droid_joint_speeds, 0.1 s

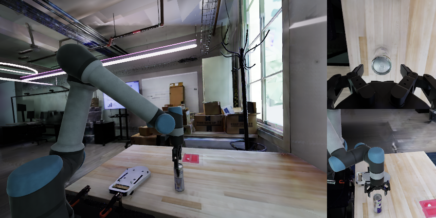R joints -238 -74 114 -130 -90 -148, 386 -371 150, 0 0 -100, 100 0 0, 85. Camera -211 -498 473, 95 31 -4, 30 -95 -6

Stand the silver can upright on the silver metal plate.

[0.00, 0.10, 0.05, -0.15, 0.00, 0.00, 0.10]
